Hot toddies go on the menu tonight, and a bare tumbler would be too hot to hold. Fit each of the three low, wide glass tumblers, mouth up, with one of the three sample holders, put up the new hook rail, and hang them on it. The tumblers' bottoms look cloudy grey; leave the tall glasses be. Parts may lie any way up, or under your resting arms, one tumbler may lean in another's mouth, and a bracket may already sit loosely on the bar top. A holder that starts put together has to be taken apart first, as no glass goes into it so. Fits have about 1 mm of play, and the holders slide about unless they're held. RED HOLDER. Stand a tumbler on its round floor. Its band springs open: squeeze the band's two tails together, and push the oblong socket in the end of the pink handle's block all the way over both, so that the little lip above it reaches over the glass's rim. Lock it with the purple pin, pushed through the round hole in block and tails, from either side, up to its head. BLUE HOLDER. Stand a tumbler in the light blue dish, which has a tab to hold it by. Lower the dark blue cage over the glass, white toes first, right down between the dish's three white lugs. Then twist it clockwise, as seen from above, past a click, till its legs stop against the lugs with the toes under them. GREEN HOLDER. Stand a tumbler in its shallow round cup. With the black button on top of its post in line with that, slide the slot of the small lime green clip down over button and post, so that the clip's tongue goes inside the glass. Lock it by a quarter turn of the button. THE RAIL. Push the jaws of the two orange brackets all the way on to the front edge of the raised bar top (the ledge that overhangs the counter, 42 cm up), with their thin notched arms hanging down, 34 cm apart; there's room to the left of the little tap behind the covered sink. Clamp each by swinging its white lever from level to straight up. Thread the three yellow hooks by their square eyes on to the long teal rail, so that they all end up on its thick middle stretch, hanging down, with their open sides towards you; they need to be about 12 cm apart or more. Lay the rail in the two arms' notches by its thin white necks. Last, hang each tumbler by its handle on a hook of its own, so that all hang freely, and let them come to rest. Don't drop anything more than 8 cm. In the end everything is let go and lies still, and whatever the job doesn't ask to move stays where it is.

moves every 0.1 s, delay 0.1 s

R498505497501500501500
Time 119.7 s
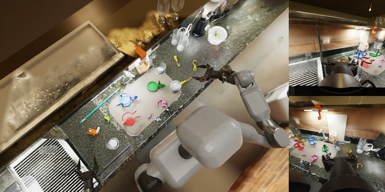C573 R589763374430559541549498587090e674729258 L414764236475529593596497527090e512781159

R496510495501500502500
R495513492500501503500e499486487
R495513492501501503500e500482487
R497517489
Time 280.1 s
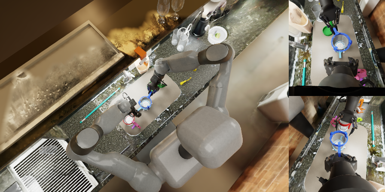C573 R513805342478590462413500550012e598675357 L490807318528594519558499419089e437675250

R503502503499501500490
R502501503
R502501503499501500490
R502502503
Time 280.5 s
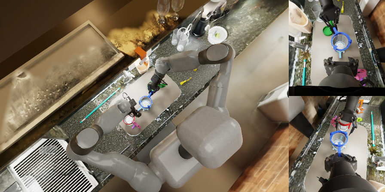C573 R514805342477589461414500550012e598676357 L490807318528594519558499419089e437675250

R501503502
R501503502
R501504501
R501505501
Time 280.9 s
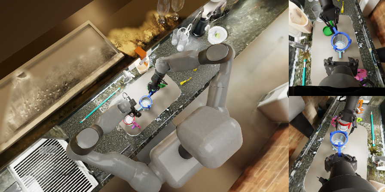C573 R514806342477589461414500551012e598677357 L490807318528594519558499419089e437675250

R501505501498500501490
R501504501497500502490
R501505501497500501490
R500504500497500501490
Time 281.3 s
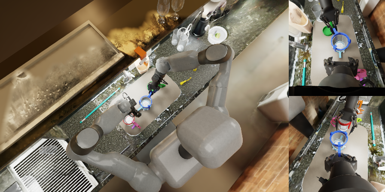C573 R514807342476587458414500550012e599679358 L490807318528594519558499419089e437675250

R500503500
hold
hold
hold
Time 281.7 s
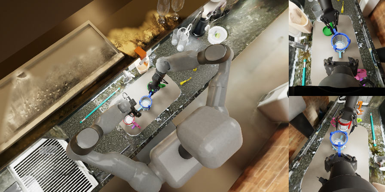C573 R514808342475587457413500550012e598680359 L490807318528594519558499419089e437675250

hold
R500502500 L500500500500499500460
R500504500 L500500500500499500460
R501506500500501500490 L500501499500500500460
R501506500 L500501499500500500476e505494504
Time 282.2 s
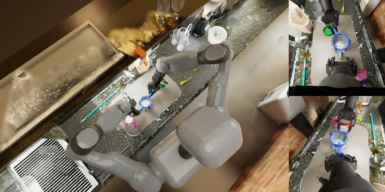C573 R514809342475586456414500551012e598681359 L490807318528594520559499419048e437674250

R501507500 L502503500501498501488e505495506
R502507500 L503505501502497502500
R502505501 L506508499
R502503501 L506509499
